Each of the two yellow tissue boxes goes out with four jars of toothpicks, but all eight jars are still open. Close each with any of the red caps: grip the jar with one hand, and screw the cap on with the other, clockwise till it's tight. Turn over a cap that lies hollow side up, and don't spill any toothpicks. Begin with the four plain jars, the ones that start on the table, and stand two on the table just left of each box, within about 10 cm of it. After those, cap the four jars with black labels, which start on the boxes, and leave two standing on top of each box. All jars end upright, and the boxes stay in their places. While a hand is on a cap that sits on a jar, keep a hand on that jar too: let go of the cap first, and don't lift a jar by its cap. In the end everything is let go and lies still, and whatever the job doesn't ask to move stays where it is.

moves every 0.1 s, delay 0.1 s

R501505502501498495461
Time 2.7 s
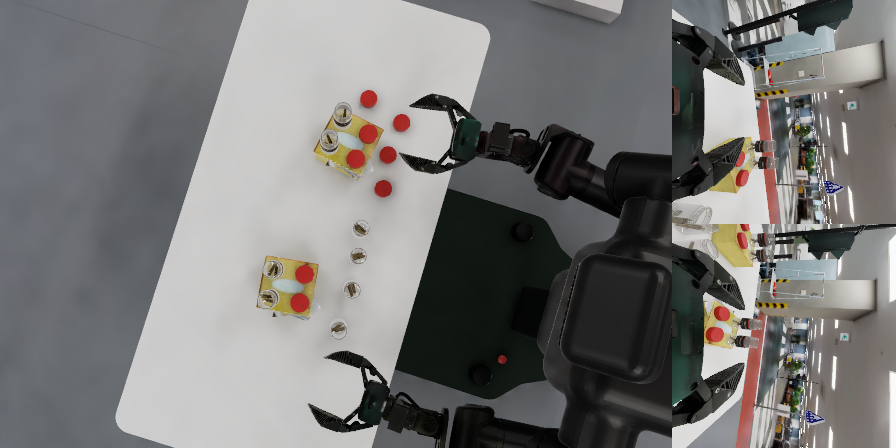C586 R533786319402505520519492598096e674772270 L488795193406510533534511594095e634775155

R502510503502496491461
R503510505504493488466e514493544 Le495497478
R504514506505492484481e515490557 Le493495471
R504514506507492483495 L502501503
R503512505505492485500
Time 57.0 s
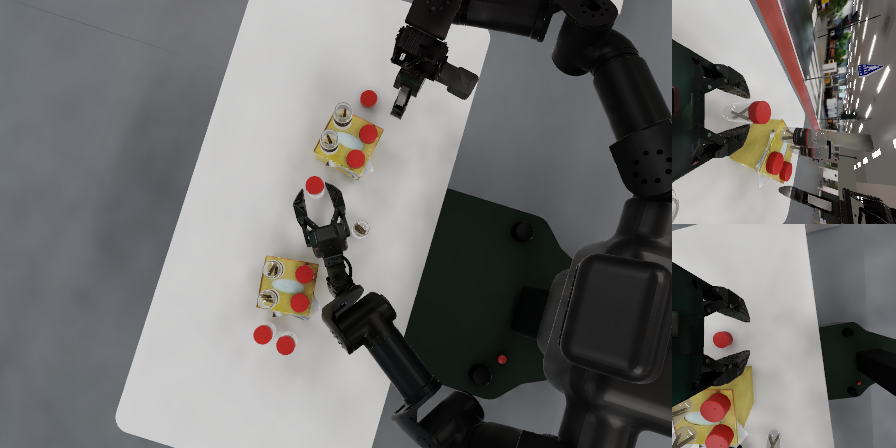C586 R544831344499599484456485412057e610741346 L492828295476541588597501526053e561779173

R477498504504495500500 L505483486e495496474
R481498504503496500500 L506485484e496495474
R480500509506494500500e476487493 L510483477501500499500
R475498506506494500500e473485492 L509480473
R481498508506495500500 L510482472501499499500
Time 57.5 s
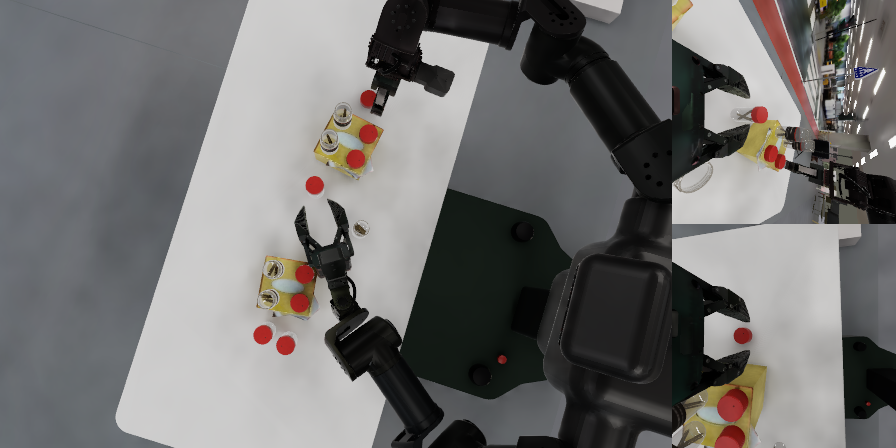C586 R532831347500600494466494406057e595739342 L494817284475540588596501527054e563778160

R486499505504496500500 L511482472501498500500
R488500505503496500500 L512482472
R491499502502497500500 L511490483
R496499501 L514492482501500499500
Re498491502 L522493476502499498500
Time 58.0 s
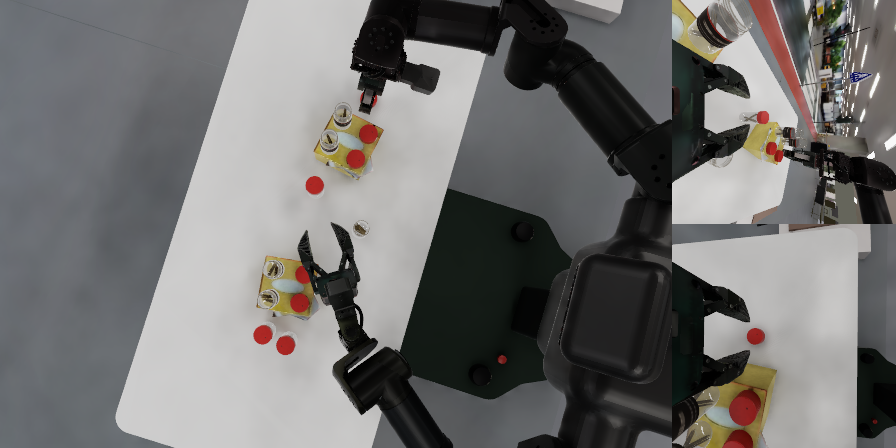C586 R525831350500600500472499404057e588735338 L496808270472538588596502529054e567776146

Re499490503 L518496481
R503499505 L523500485501500498500
R501499502 L529501482502499499500
R498499499 L532510486
L532516494502499498500
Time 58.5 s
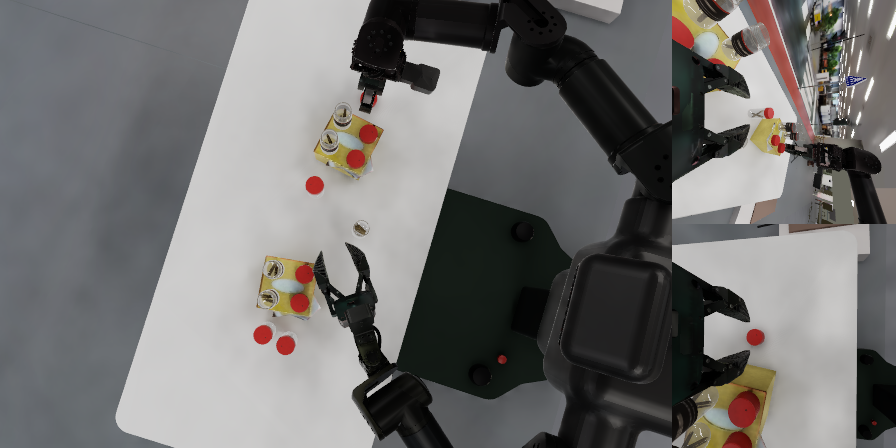C586 R525831350500600500472500404057e587733339 L505807260470536588595502532054e576774134

L530523503502498498500
L530529509502499497500
Re499491502 L521521508502500497500
Re499491502 L517518506501500497500
R502500504 L516517507
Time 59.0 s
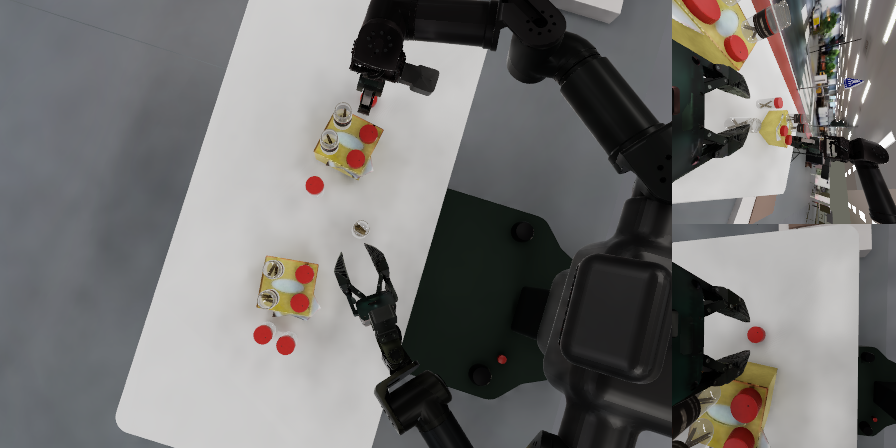C586 R525831349500600499472499404057e587732339 L514815260467534588594503534054e584775133

L518518508501499497500
L515515506501499497500e508504504
L513510505501500497500
L510508504
L509507504
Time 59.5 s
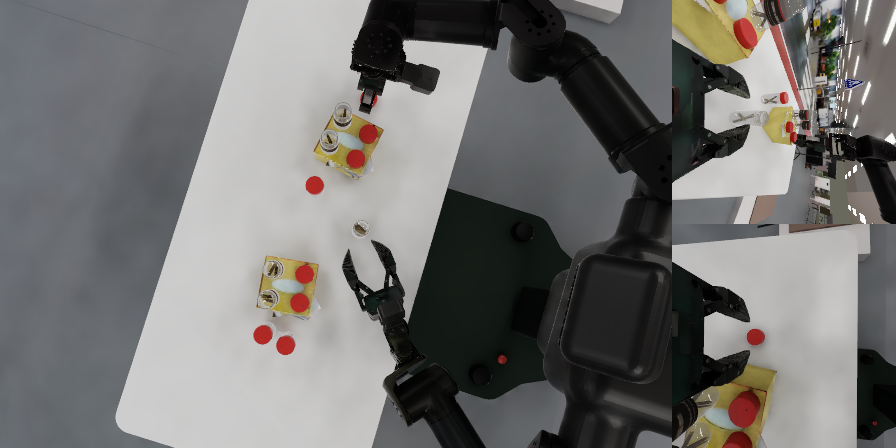C586 R525831350500600500472500404057e587731339 L518821262466533588594502535054e588777136

L511508504502500498500
Re499492502 L511508504
Re499492502 L511509504
R503500504 L510507504
L509504503
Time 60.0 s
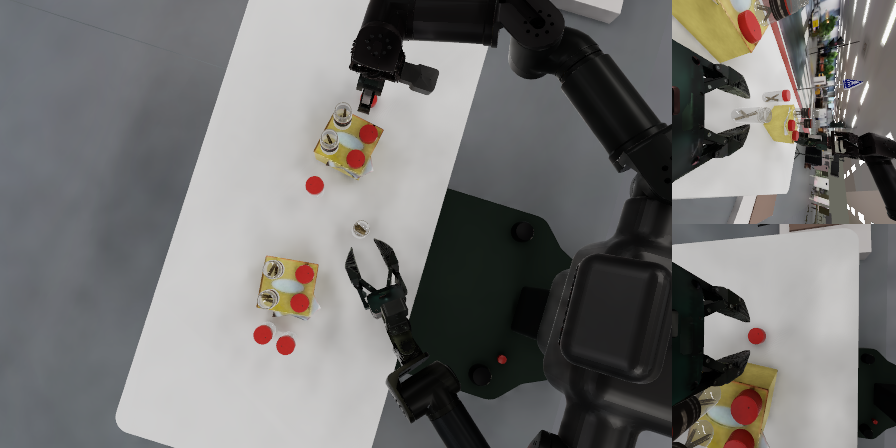C586 R525830350500600500472500404057e586729340 L520824263466532588594502535054e589778137

L507503503
L506501503
L506501502
L506501502
L505501502
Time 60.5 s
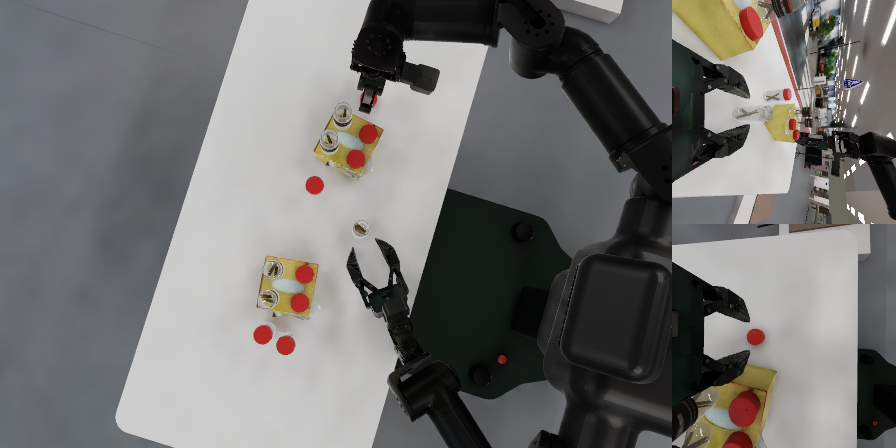C586 R525831350500600500472500404057e587729340 L521825263466532588594502535054e589778137

L503501501
hold
hold
hold
hold
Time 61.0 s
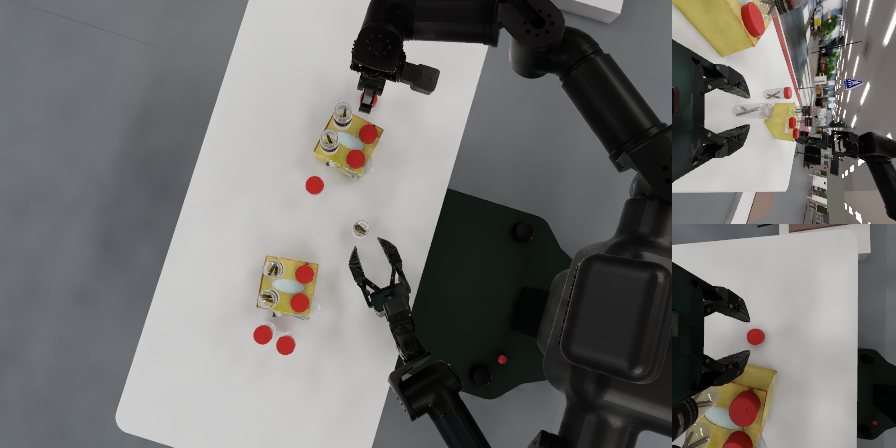C586 R525831350500600500472500404057e586729340 L522825264467532589594500535054e589778137

hold
R499510500 L496504510
R499520500 L491509521
R502526499 L490510527
R503526500 L491511526
R502519500 L493508519
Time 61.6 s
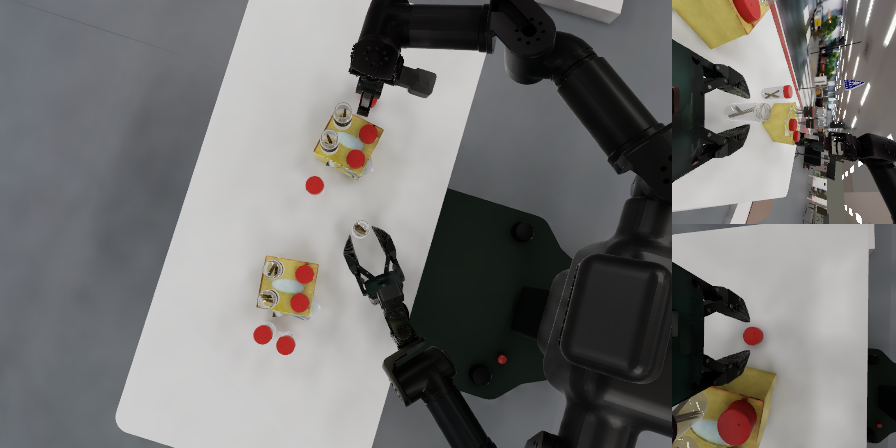C586 R524838350499600500472499404057e585731338 L519829271467532589594500535054e586781144

R502512500 L496505512
R501506501500501500480 L498502506500499500469
R502504501500501499480 L500501504500500500469
R501502500500500499485 L501500502500500500477
R500501499501499500494 L501501501500500500486
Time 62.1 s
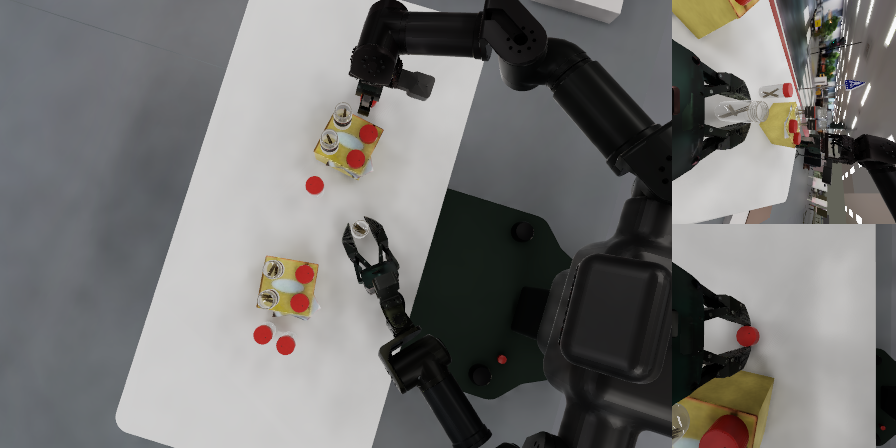C586 R525842350500600499471499404042e584733336 L517830276466532588593500536039e585783149

R501491499 L501501501500500500486
R502481497499499501500 L501501501500500500486
R501470494499497503500
R500465490499495505506
R500466488498494506500
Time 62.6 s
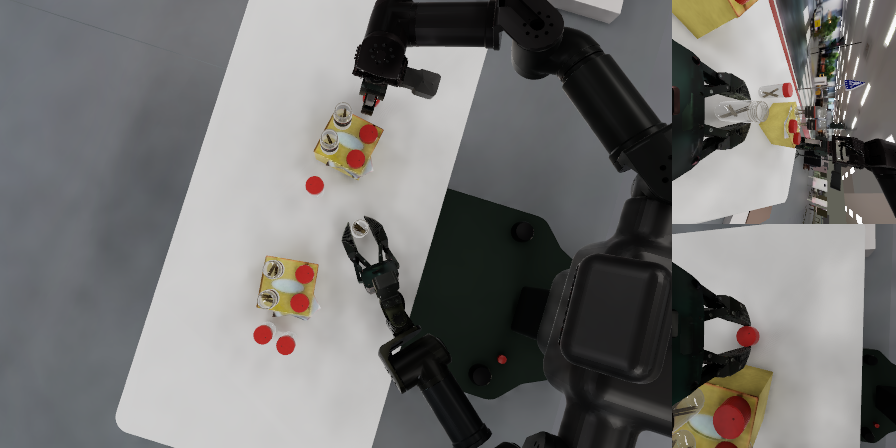C586 R526834348498600499474498403042e589730341 L517830276466532588593500536039e585783150

R501467488498494506500
R502466487498493506500
R502465486498493506500
R500477491499495504500
R500477492499495505500
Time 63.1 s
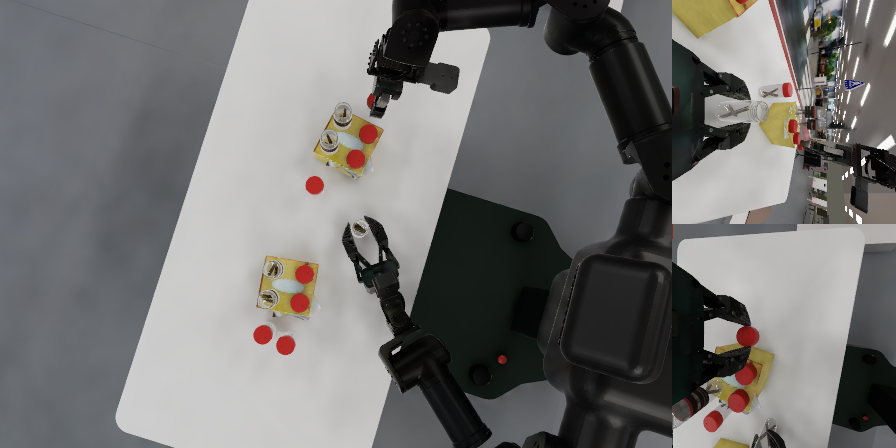C586 R527818341488599494485492401042e602724349 L517830276466532588593500536039e585783150

R502471488499494506500e518485509
R502465486498494507500e520483509
R501479491499495504500
R501485486499494505500
R500482475498491508500
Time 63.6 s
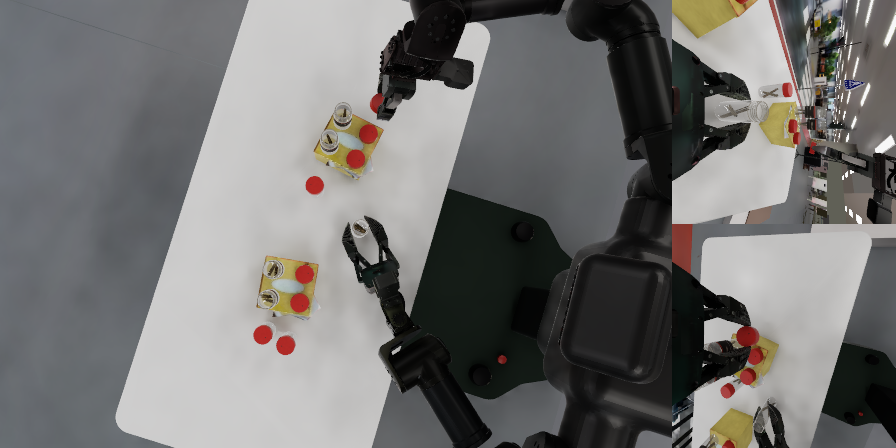C586 R528806336480598490495488401042e610719353 L517830276466532588593500536039e585783150

R500487468497490510500
R500496465497490509500
R502501464497489509500
R500500464497489510500
R501500465497490509500 L500492499499500500490
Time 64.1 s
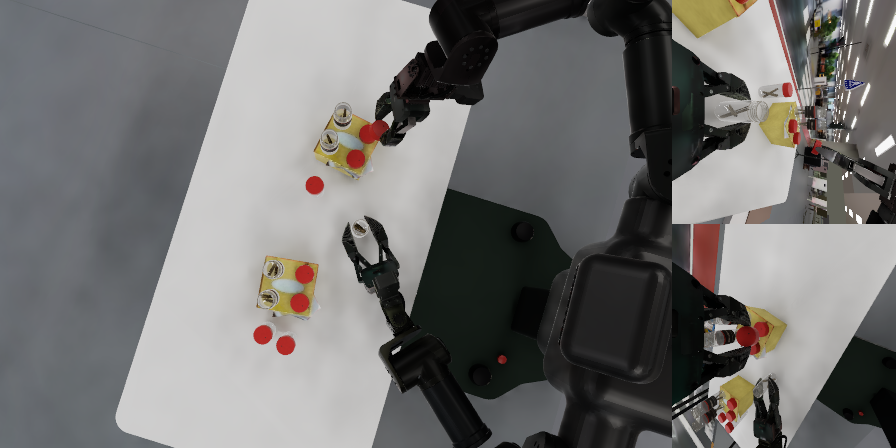C586 R528802319467592479515484403042e618719354 L517830276466532588593500536039e585783149

R501499464497489509500 L499485498498500501490
R501500465498489509500 L496481491495499505490
R501500464497490509500 L493480485492499509490
R501500464497490508500 L492483482489499511490
R502502465497490508500 L492486480488499512490
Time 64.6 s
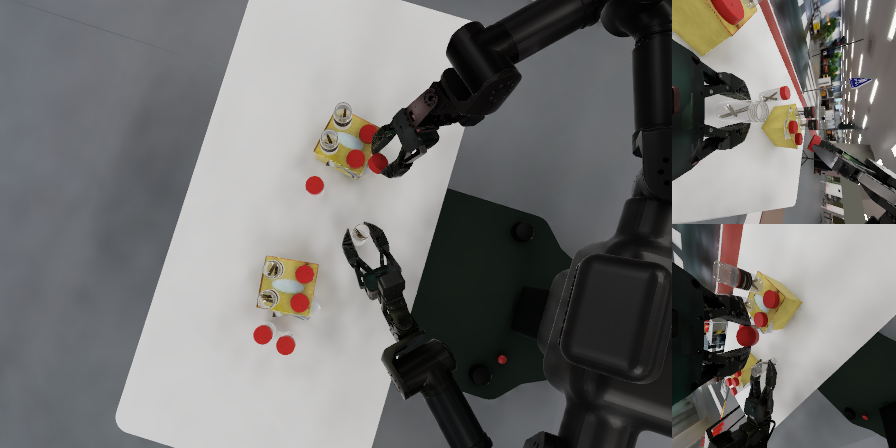C586 R527801301456584467536483408042e623720355 L516826271462540584592511536039e584781144

R500501464497490509500 L494487480488499512490
R500502464497490508500 L493488480487499512490
R499501464497489508500 L493487481487499512490
R498501463496489509500e498515497 L492486481487499513490
R499502463496490509500e497517497 L493487481487499512490
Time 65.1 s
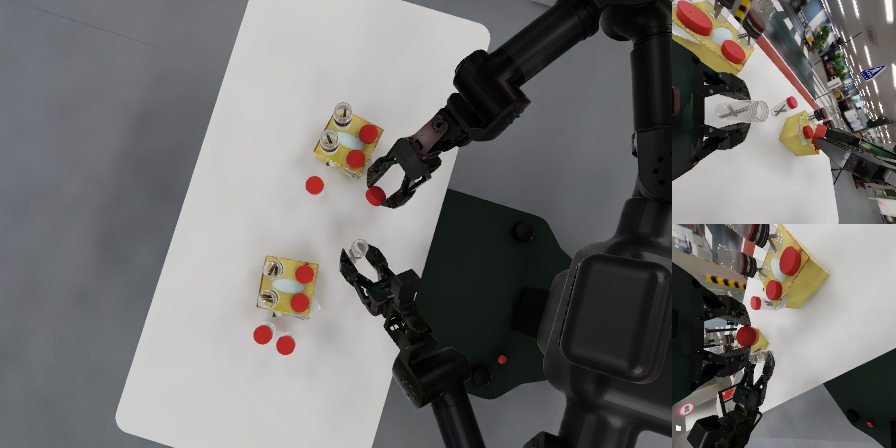C586 R525801283450574454555486418042e623724354 L512823259450551571586539532039e580777138

R498500463496490509500 L494488481487499512490e494496495
R497499463497490509500 L494488481487499512490
R498501464497490508500 L495489481487500512490
R501501477498494504500 L496491490493500507490
R500502482498495504500 L497492492495500506490
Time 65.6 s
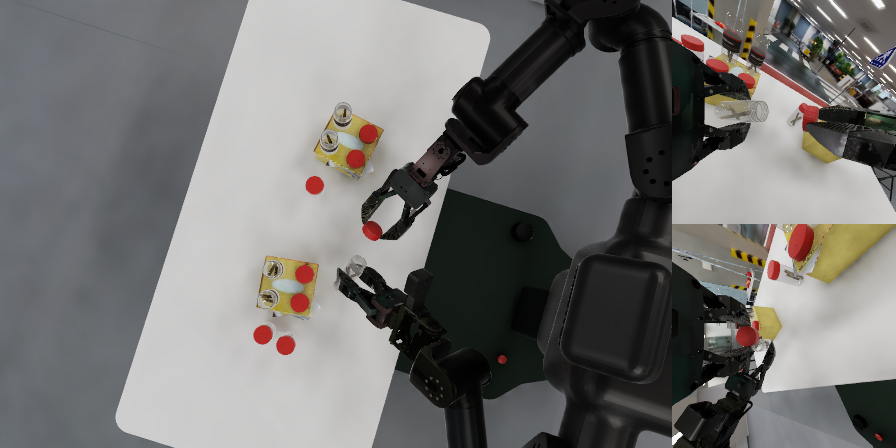C586 R524800265449562441571491430042e620731352 L509820248438555556575563522039e576775136

R497501480498494506500 L496492488492500508490
R499502478498494505500 L496492489492500507490
R499501488499497503500 L498493496496500504490
R499502491499498502500 L499493499498500503490
R497503490499498502500 L499493499498500503490
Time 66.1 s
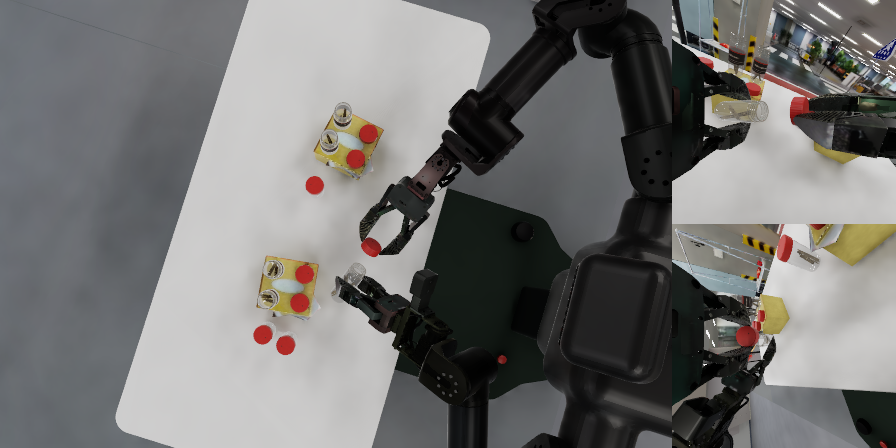C586 R523800257449557435577495436042e617734351 L508818243432555549569571515039e572774136

R498504489499498501500 L499492500498500503490
R498503491500498501500 L500493501
R498502492500498502500 L500493502499500502490
R498501494 L499494501
R498503495 L501493504
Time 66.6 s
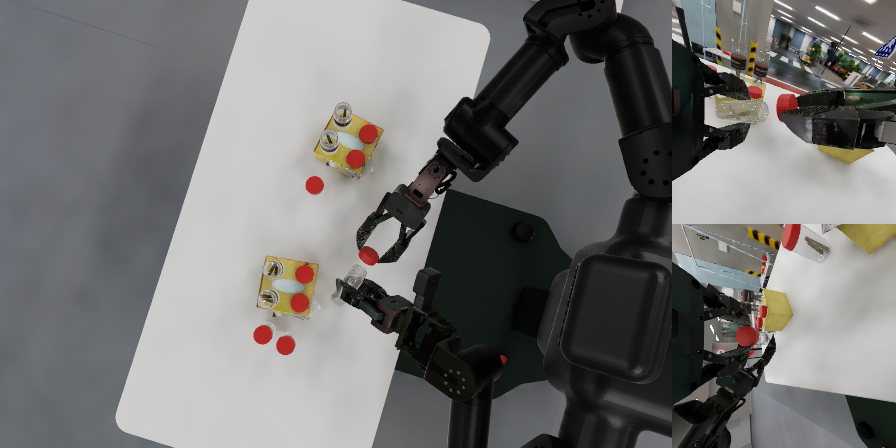C586 R522801252450554433579497439042e615737350 L508817242430554547566574512039e570774137

R497504495 L501493505
R497504496e499508497 L501493505
R498502499e501506498 L500494503
R498499500 L499495502e504503502
R498499500 L499496502e504503502
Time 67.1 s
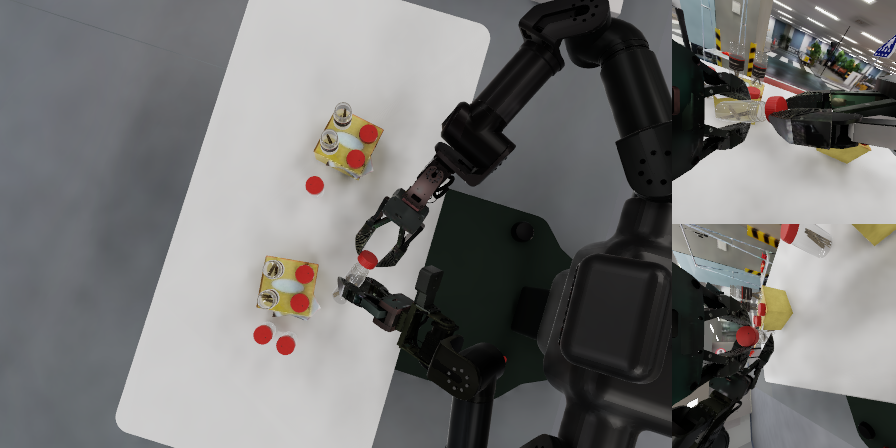C586 R521803250450554432579497439042e614739349 L509815243430554547566575512039e570774138

L499498501
L498497501
L498496501
L499498500
hold
